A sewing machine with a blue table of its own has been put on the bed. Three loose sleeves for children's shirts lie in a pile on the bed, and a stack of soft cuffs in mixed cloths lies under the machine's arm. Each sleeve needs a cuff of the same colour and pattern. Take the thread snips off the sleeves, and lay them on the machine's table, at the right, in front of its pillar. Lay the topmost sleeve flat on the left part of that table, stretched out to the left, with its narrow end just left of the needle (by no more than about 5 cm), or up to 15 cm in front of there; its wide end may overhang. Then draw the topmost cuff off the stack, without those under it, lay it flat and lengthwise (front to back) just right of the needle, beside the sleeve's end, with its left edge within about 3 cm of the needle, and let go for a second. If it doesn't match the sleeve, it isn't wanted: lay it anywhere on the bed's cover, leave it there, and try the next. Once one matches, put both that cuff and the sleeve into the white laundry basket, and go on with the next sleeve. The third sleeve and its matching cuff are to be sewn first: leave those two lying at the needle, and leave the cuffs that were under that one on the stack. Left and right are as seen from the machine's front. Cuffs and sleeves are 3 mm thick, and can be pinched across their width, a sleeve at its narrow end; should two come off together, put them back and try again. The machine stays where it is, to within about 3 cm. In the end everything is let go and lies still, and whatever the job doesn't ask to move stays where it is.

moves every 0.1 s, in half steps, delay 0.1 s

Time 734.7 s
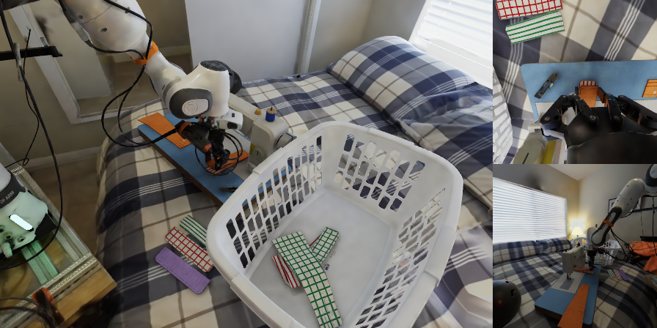C544 R473659412492600497430497572047e404512371

R504500499
R504502499
R504502499
hold
hold
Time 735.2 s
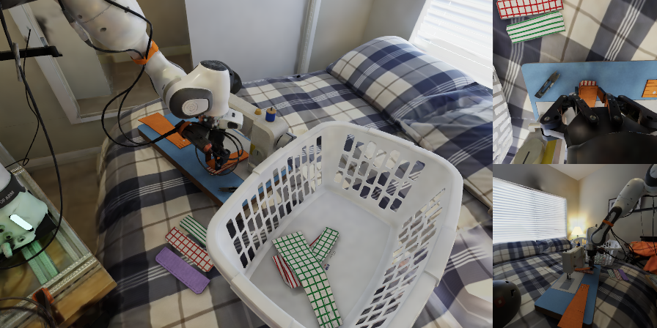C544 R473659412492600497430497571047e404512371

hold
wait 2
R485498521
R468496543
R450496563500498500490
R437498575
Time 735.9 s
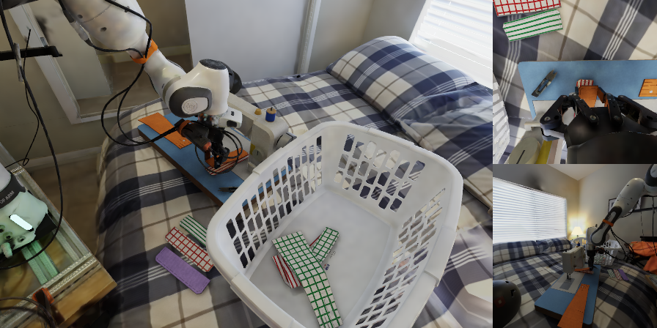C544 R472659413492600498429496571047e404512371

R434498572
R437504568
R446508558
R455512548
R468512534
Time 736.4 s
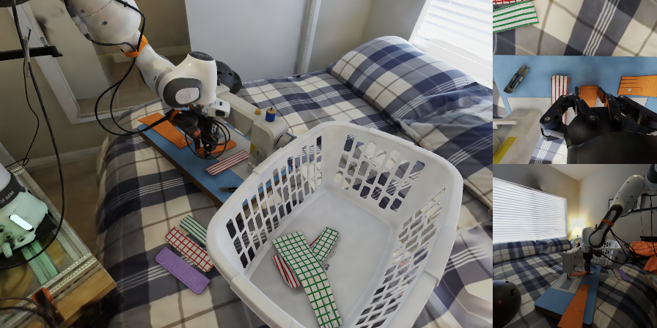C544 R461659429491600498428495569047e402512376

R476520525500502496490
R482526520
R485530517
R487530516
R490530513
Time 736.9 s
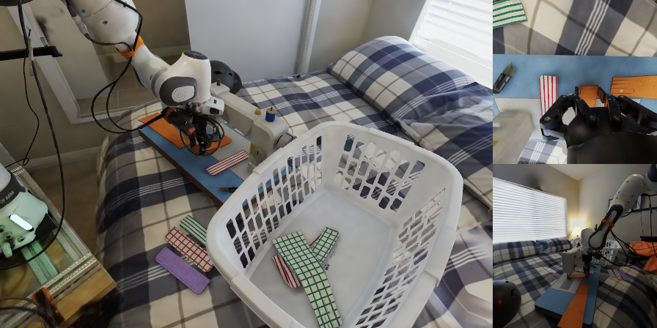C544 R456661433490600498427495569047e401513379

R495530509500504496490
R495532504500504496490
R497532503498504494490
R499530503498504494490
R501524502500502494490
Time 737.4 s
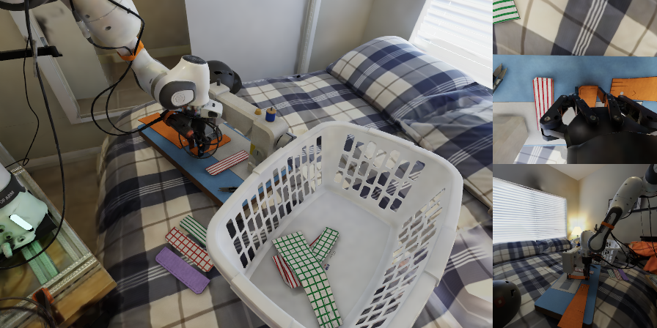C544 R454665434490599498428494569047e402514380

R505518502500502494490
R506514500500502494520
R506512500498502494520
R506512500498502494519
R504512500498502494509
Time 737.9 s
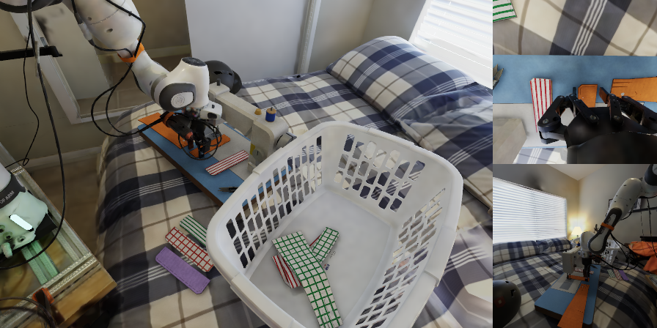C544 R454666434490600498428494569061e402515381

R503508501
R502506499
hold
hold
hold
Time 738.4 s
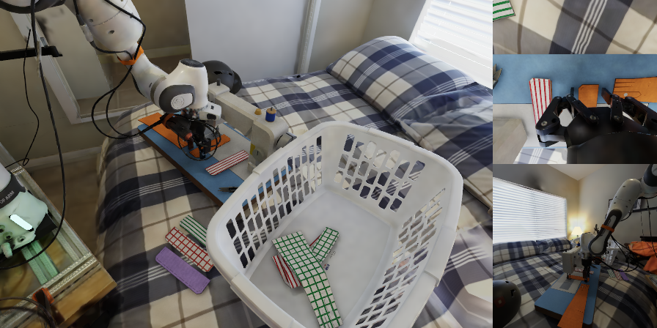C544 R455668435492600498429496570066e402516382

hold
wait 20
R497464497
R496432495
R483392479500500500505
R469364461499500503505
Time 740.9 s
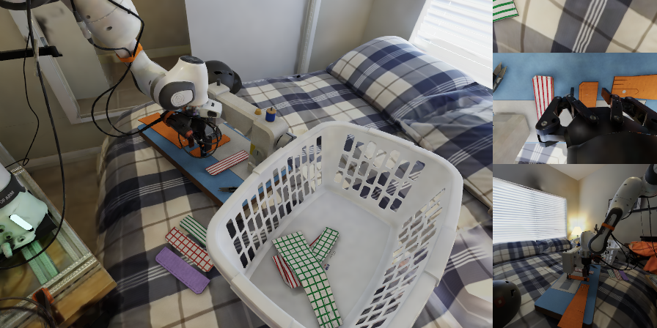C544 R456663435494600498428497570066e400513381

R450352440499500503510
R438350426500500504506
R432358422501500504510
R430368422501498504505
R438394437501498504506
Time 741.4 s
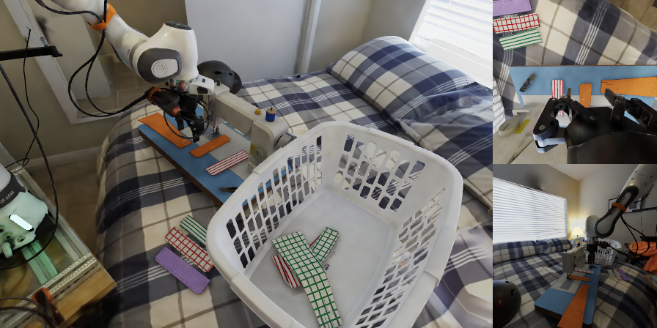C544 R451638426494600497429498570081e385498371

R448418450
R461450473
R473476487504498505500
R481492497504498505500
R488500503505500507500
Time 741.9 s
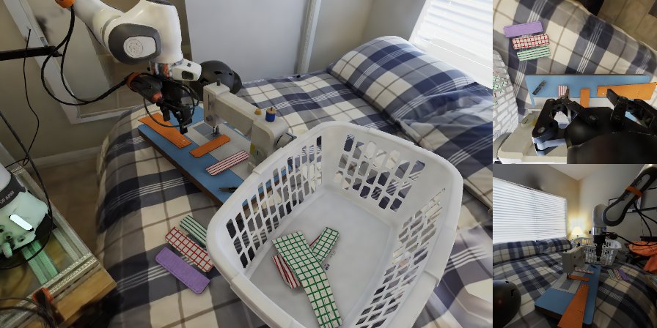C544 R445626418495600496429500570085e370491364

R491500506505500507500
R492498507504500505500
R494498507
R495498504
R499498503
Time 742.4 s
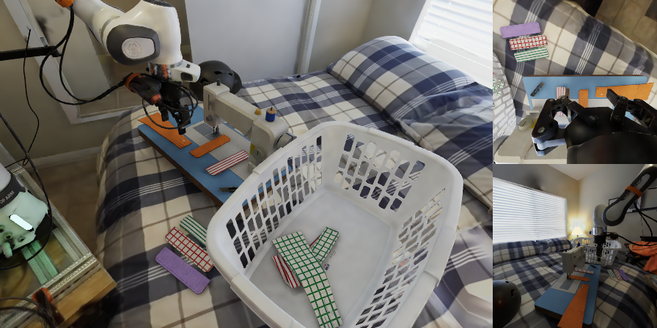C544 R444626418493600497429497570085e370490364

hold
hold
hold
hold
hold
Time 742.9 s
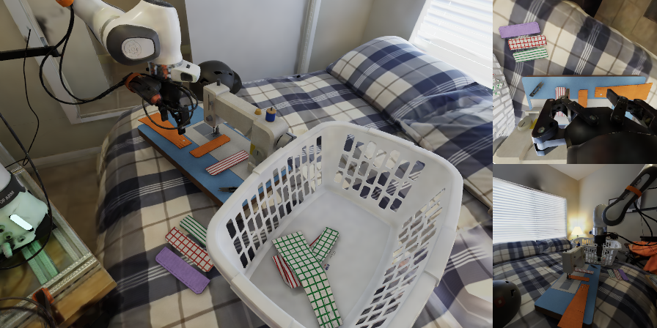C544 R443626418493600497429497570085e370490364

hold
hold
hold
hold
hold
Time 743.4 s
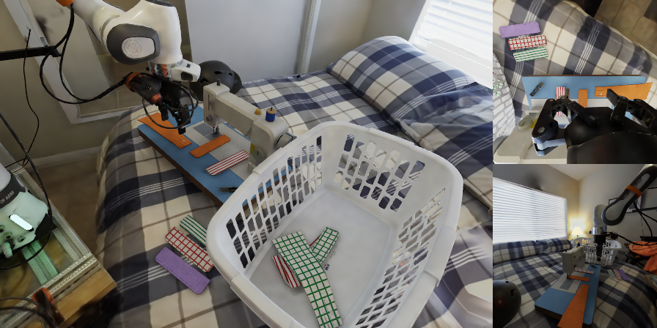C544 R444626418493600497429497570085e370490364

hold
hold
hold
hold
hold
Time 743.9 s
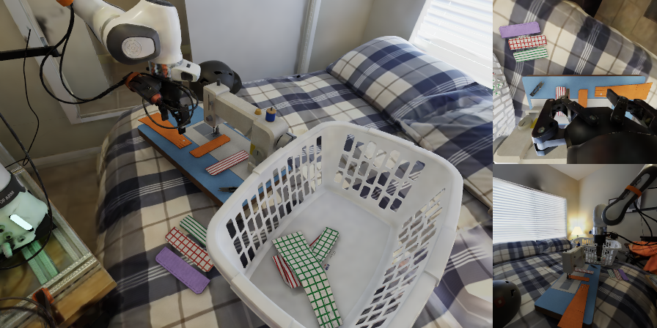C544 R444626418493600497429497570085e370490364

done
